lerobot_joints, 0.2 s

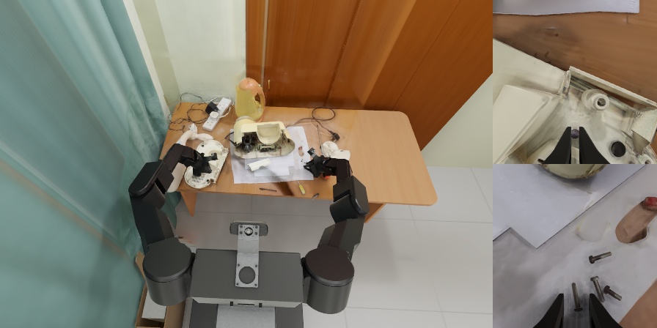R joints -56 25 47 -19 -23 55 8, 621 -276 17, 46 54 -71, 77 -64 0, 19. L joints 62 -29 -71 40 35 -65 -23, 554 211 43, 9 -46 -88, -98 -18 -1, 5. Camera -139 -5 1194, 54 3 -84, 4 -100 0
{"right_j1.pos": -56.4, "right_j2.pos": 25.3, "right_j3.pos": 46.8, "right_j4.pos": -19.0, "right_j5.pos": -22.8, "right_j6.pos": 55.5, "right_j7.pos": 7.9, "right_grip.pos": 19, "left_j1.pos": 62.5, "left_j2.pos": -28.7, "left_j3.pos": -70.9, "left_j4.pos": 39.5, "left_j5.pos": 34.6, "left_j6.pos": -65.0, "left_j7.pos": -23.2, "left_grip.pos": 5}

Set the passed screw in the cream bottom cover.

{"right_j1.pos": -56.4, "right_j2.pos": 25.3, "right_j3.pos": 46.8, "right_j4.pos": -19.0, "right_j5.pos": -22.8, "right_j6.pos": 55.5, "right_j7.pos": 7.9, "right_grip.pos": 18, "left_j1.pos": 62.2, "left_j2.pos": -28.8, "left_j3.pos": -70.7, "left_j4.pos": 40.2, "left_j5.pos": 35.1, "left_j6.pos": -64.5, "left_j7.pos": -23.8, "left_grip.pos": 0}
